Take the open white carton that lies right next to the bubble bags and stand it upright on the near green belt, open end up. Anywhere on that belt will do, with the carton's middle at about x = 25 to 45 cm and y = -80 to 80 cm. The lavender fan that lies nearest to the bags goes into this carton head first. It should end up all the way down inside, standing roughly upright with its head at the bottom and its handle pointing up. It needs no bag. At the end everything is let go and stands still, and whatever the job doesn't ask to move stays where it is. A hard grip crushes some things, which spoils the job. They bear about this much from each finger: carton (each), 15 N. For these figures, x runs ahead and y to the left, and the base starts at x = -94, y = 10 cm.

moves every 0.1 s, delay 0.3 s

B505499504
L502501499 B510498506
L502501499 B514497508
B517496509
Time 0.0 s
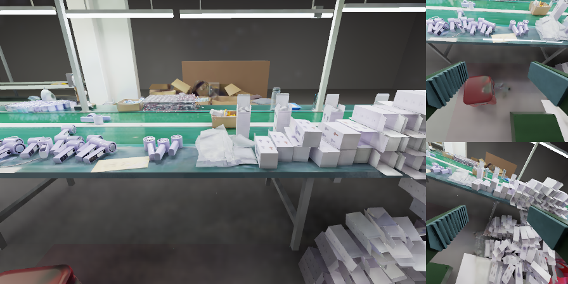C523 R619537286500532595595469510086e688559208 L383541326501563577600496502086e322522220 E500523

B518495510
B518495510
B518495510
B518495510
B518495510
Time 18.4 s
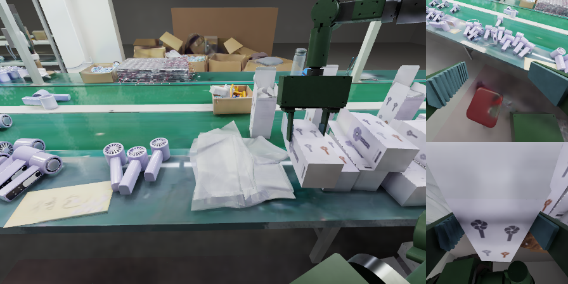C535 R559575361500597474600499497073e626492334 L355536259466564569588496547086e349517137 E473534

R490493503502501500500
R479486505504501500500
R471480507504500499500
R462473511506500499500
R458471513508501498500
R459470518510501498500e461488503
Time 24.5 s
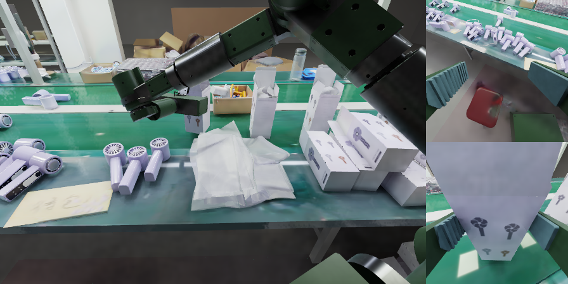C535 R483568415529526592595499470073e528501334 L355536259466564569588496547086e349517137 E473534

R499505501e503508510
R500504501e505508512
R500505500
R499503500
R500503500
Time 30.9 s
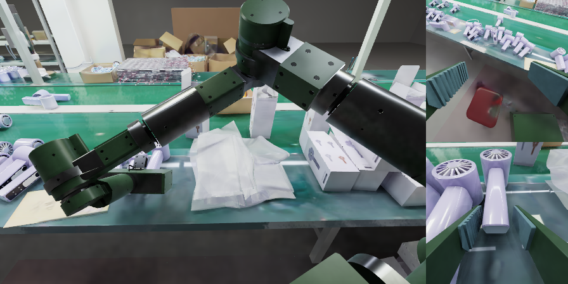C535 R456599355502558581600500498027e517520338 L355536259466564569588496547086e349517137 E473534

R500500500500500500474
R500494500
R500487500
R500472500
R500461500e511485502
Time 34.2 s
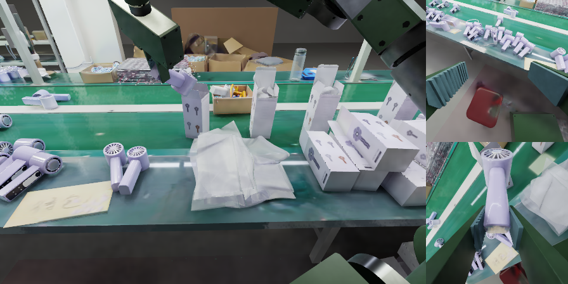C535 R468533377496587549567539437027e548499345 L355536259466564569588496547086e349517137 E473534

R508476515492511511490
R507482514493510510490
R507490513494509509490
R506497511495507508490
R503499507497504504490
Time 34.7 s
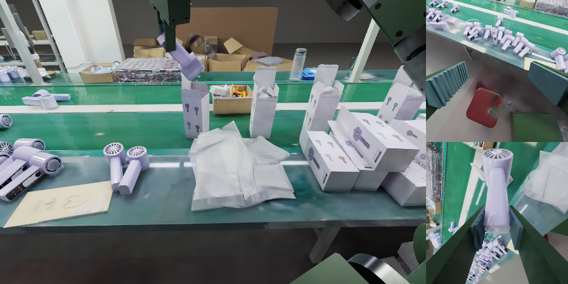C535 R472520386486592538543540419027e552496345 L355536259466564569588496547086e349517137 E473534

R504501507497504504490
R505501509496506507490
R506501512495507507490
R506502512495507507490
R506502511495507507490
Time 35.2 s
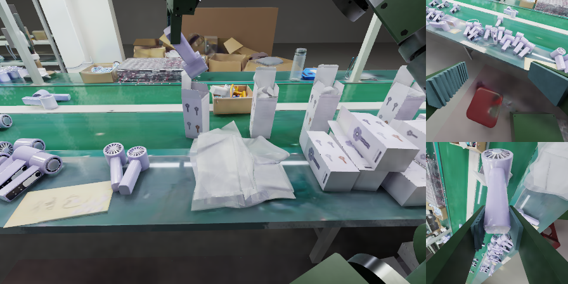C535 R475518390479592533529538412027e556497348 L355536259466564569588496547086e349517137 E473534

R507501512495507507490
R506501512495507508490
R506501512495507508490
R506501512495506507490
R506502512495506507490
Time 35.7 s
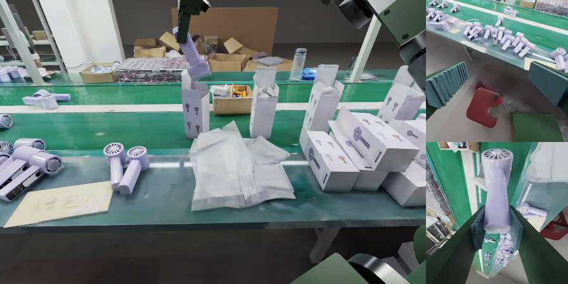C535 R478519396471592527512532406027e562500352 L355536259466564569588496547086e349517137 E473534

R506502512495507507490
R507501513495507507490
R506501512495507508490
R506501512495507508490
R506501512495507507490
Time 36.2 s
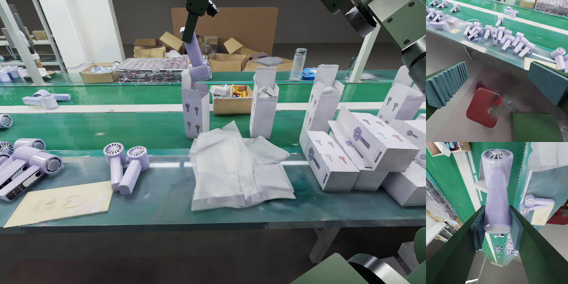C535 R481520403462590523496523403027e568504357 L355536259466564569588496547086e349517137 E473534

R506501512495507507490
R506502511495506507490
R506502510496506507490
R504501507497504504490
R503501507497504504490e507500500
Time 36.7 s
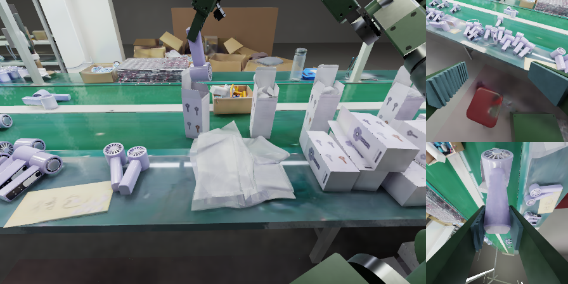C535 R484520409453586520481512403027e575508360 L355536259466564569588496547086e349517137 E473534

R503501508497505505490e510501501
R504502507497504504490
R502502506498503503490
R500503505498502503490
R500504505498502502490
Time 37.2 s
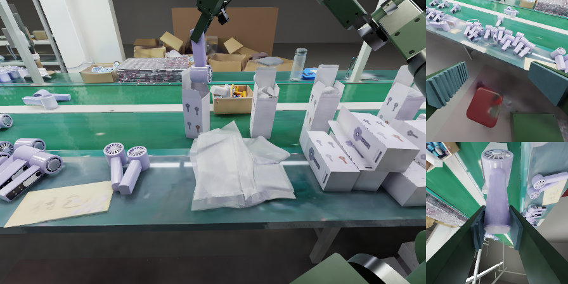C535 R486521413447582520472505404027e580510362 L355536259466564569588496547086e349517137 E473534

R500503503
R499503502
R498503502
R498503502
R498504501
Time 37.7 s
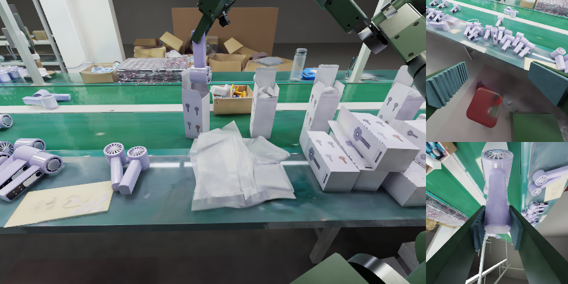C535 R486522415445582519469502405027e581512363 L355536259466564569588496547086e349517137 E473534

R498504501500500501490
R499503502
Re504497498
R499501500e503496498
R499503501
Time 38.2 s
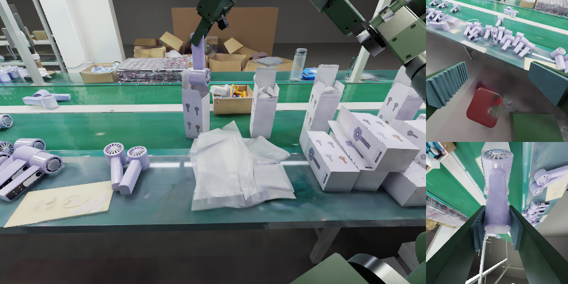C535 R486524416445581519469502405027e581513364 L355536259466564569588496547086e349517137 E473534

R498503501
R498503501
R498503501
R499503501
R499503501
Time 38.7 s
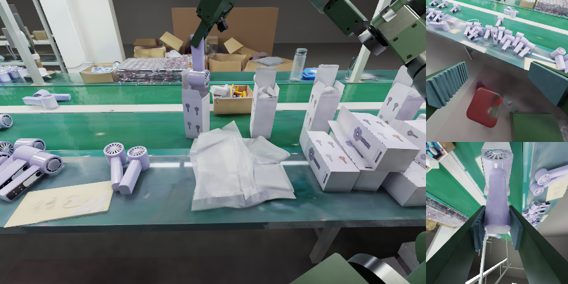C535 R485525416445581519469501405027e582513364 L355536259466564569588496547086e349517137 E473534

R498503501
R499502501
Re502496498
Re502495497
hold
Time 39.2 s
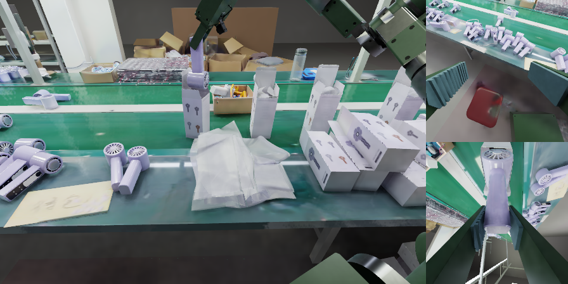C535 R484527417445581519469501405027e582513364 L355536259466564569588496547086e349517137 E473534

hold
hold
hold
hold
hold
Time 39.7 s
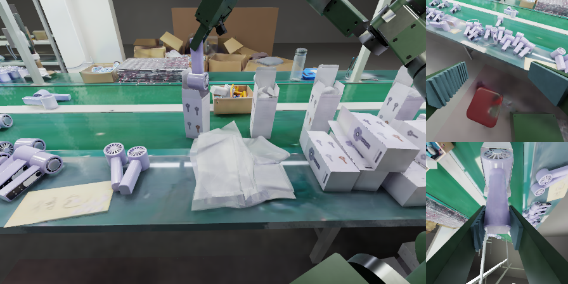C535 R484528417445581519469501405027e582513363 L355536259466564569588496547086e349517137 E473534

hold
R499500500
R498501500
R497504501500501500490
R495506502
R495508501
R496509501
R498510501
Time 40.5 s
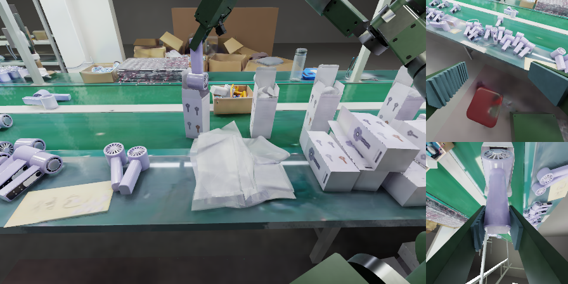C535 R483528418445581520468502405027e582513364 L355536259466564569588496547086e349517137 E473534

R499511500
R500512500e509501500
R500513501e508500500
R500514501
R499513500
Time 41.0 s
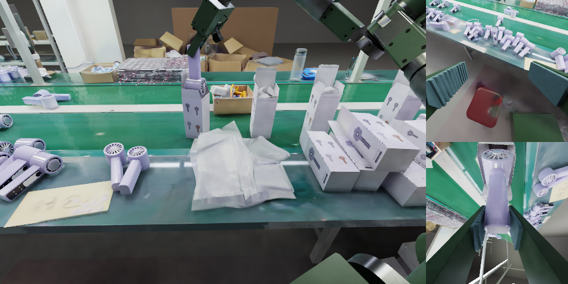C535 R482534418445581519468501405027e583515365 L355536259466564569588496547086e349517137 E473534

R500513501
R501513501
R500513500
R500514500e508500499
R500513500e508498499
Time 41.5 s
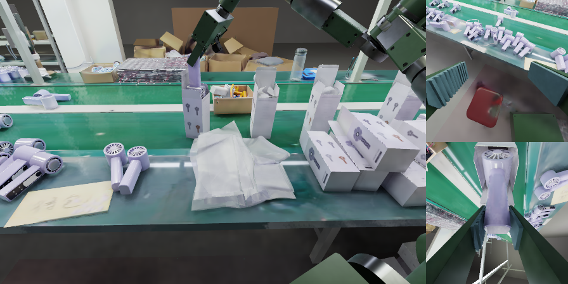C535 R482540418445581520468502405027e586517366 L355536259466564569588496547086e349517137 E473534

R501514501
R500513500
R500513500
R500514501
R500513501e506499499
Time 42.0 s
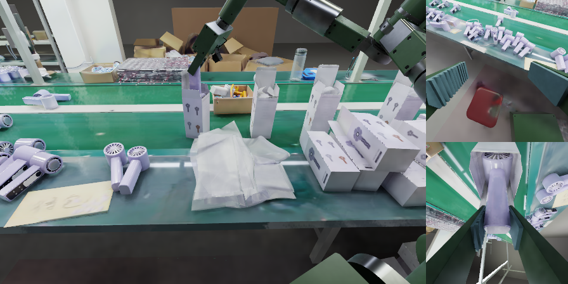C535 R482547418445581520468502405027e589518366 L355536259466564569588496547086e349517137 E473534

R500513500e507497498
R501514500
R500513500
R500514500
R500513500
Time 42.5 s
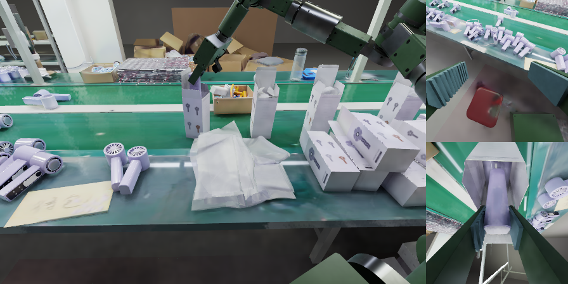C535 R482554418445581520468502405027e592520366 L355536259466564569588496547086e349517137 E473534

R500513501e504495497
R500508501e503492496
R500506500
R499508499
R500508500
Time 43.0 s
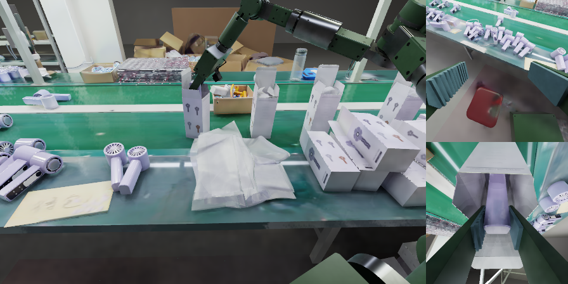C535 R482561418445581520468501405027e593520367 L355536259466564569588496547086e349517137 E473534

R500507501
R500508500e501492496
R500508500e501489495
R500504500
R500505500
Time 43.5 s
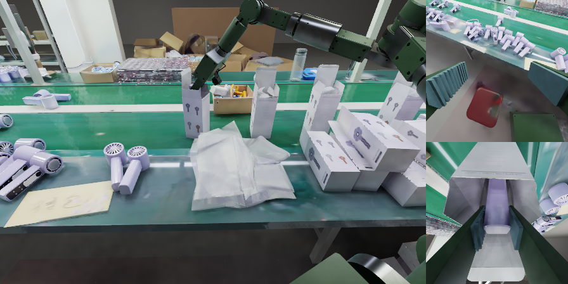C535 R482565418445581519468501405027e594520366 L355536259466564569588496547086e349517137 E473534

R500505500
R500505500e499493497
R500505500e498490495
R500504500
R499503500
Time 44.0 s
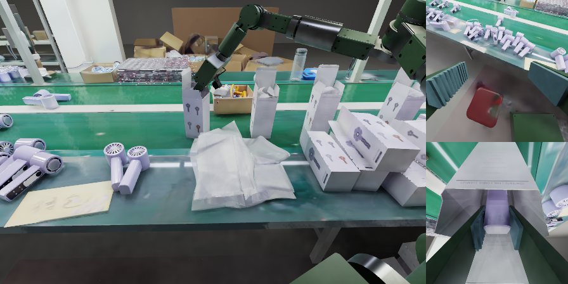C535 R482568418445581519468501405027e595518365 L355536259466564569588496547086e349517137 E473534

R500503500
R500504500e498491496
R500504500e497489495
R499502500
R499503500
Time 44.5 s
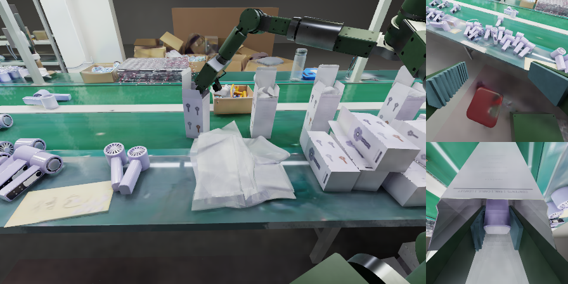C535 R482570418445581519468501405027e594515364 L355536259466564569588496547086e349517137 E473534

R500504500
R500503500e496490495
R500503500e495488494
R502504501
R500502500
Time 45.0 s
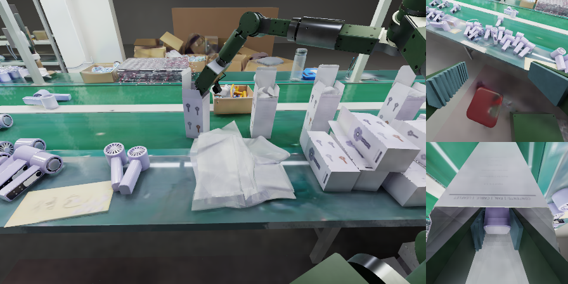C535 R482572418445581519468501405027e594513363 L355536259466564569588496547086e349517137 E473534

hold
Re497495498
Re497495497
hold
hold
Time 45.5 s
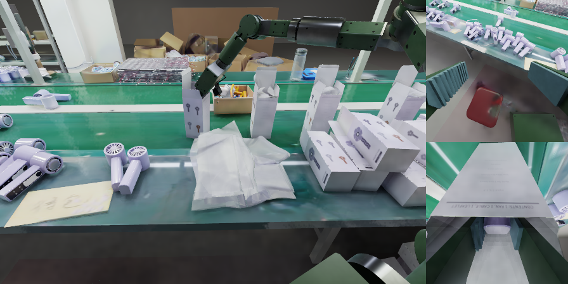C535 R482572418445581519468501405027e593510362 L355536259466564569588496547086e349517137 E473534

hold
hold
hold
hold
hold
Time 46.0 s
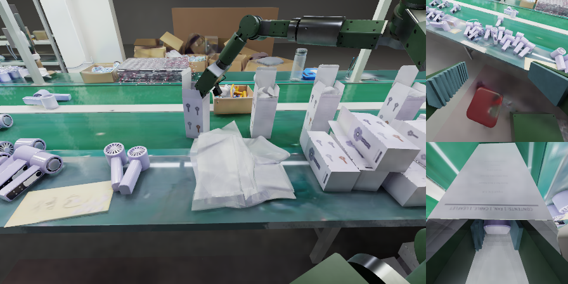C535 R482572418445581519468501405027e593510361 L355536259466564569588496547086e349517137 E473534

R500500500500501499514
R500500500500501499512
R500500500500500500507
hold
hold
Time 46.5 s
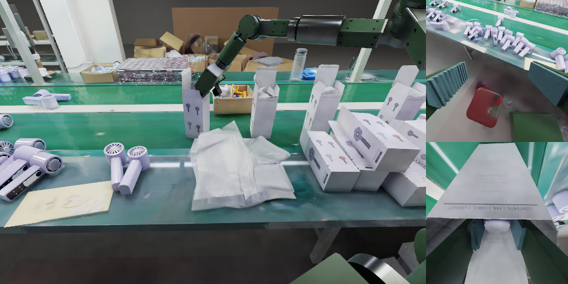C535 R481572418445581520468501405041e593509361 L355536259466564569588496547086e349517137 E473534

hold
R504493498
R508485497
R515472495
R521461493e514477482
R523455492e514474479
R523453491
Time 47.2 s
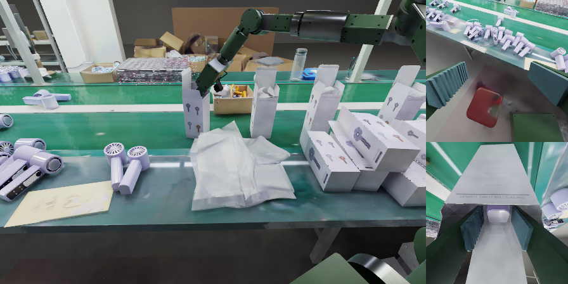C535 R485566417446581520467501405040e595506358 L355536259466564569588496547086e349517137 E473534

R520460492
R518466494
R510481496
R503495499e500493494
Re498495496
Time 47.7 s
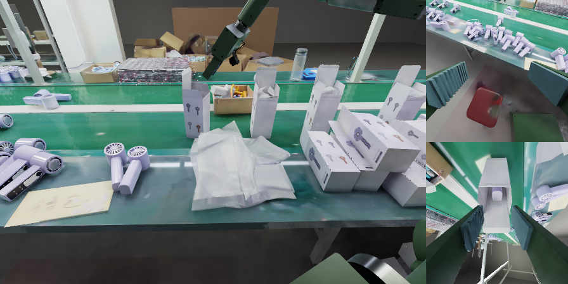C535 R496544413446582520467501405040e602497351 L355536259466564569588496547086e349517137 E473534

hold
hold
hold
hold
hold
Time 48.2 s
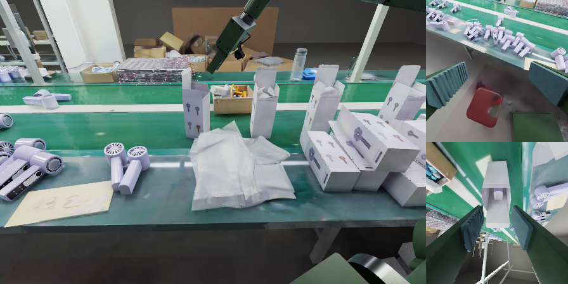C535 R497542412445581520467501406040e603495349 L355536259466564569588496547086e349517137 E473534

hold
hold
hold
hold
hold
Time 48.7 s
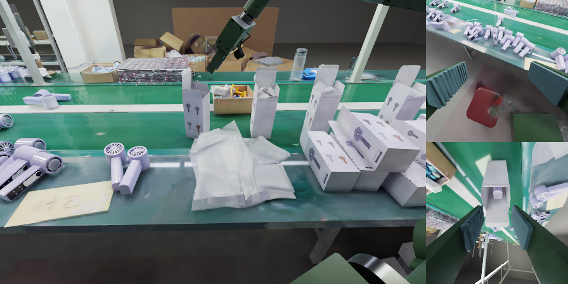C535 R497542412445581520467501406040e603495349 L355536259466564569588496547086e349517137 E473534

hold
hold
hold
hold
hold
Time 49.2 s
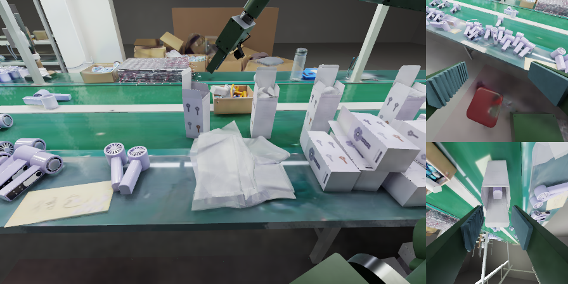C535 R497542412445581520467501406040e603495349 L355536259466564569588496547086e349517137 E473534

done
